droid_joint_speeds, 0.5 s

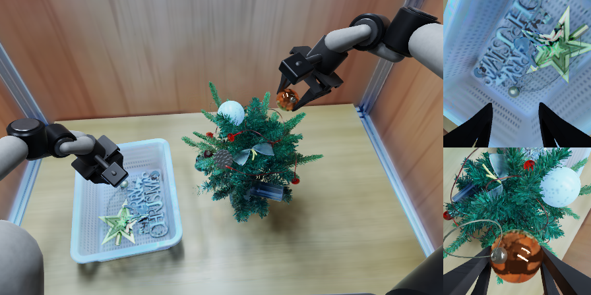R joints -80 49 -73 -68 23 -36 -75, 489 -169 415, -6 47 -88, 77 58 26, 45. L joints -37 51 -43 -82 -32 -32 -59, 476 239 173, 8 -24 -97, -70 67 -23, 44. Camera -17 -12 882, 63 -3 -78, -3 -100 1

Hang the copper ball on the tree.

[0.16, -0.18, 0.11, 0.26, -0.01, -0.07, -0.16, 0.61, 0.17, -0.16, -0.12, 0.00, -1.50, 0.22, 0.67, 0.51]
